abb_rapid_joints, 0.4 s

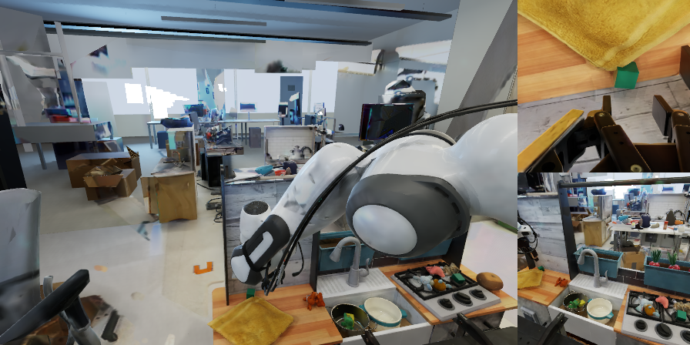R joints 46 68 -18 -79 11 159 40, 664 388 109, 31 0 -95, 14 99 4, 45. Camera -41 463 711, 95 -13 -28, -14 -99 0
MoveAbsJ [46.4,68.0,-17.7,-78.7,10.7,158.9,40.3], vmax, fine, tool0;
g_MoveTo 44.6;

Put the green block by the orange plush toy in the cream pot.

MoveAbsJ [46.2,68.9,-17.5,-77.7,11.8,158.7,40.4], vmax, fine, tool0;
g_MoveTo 44.2;
